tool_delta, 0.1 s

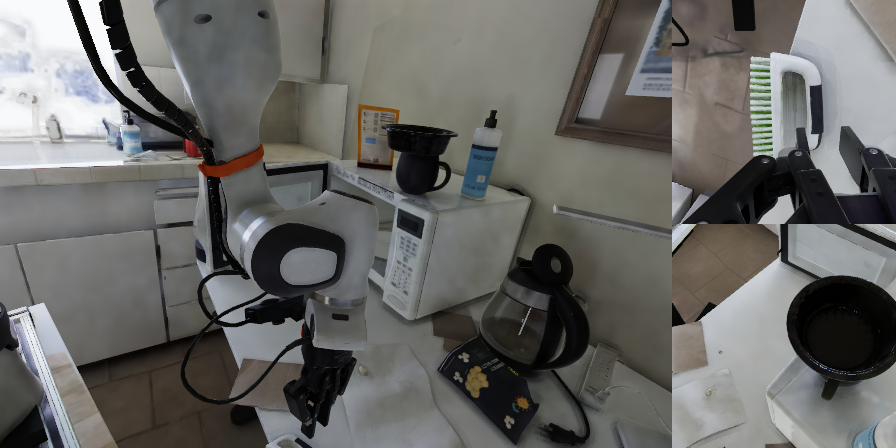R 9 465 347, -6 98 -21, 64 20 74, 29. Camera 540, 3 38 93, 100 -9 0

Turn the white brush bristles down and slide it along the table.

R500501503500500500501
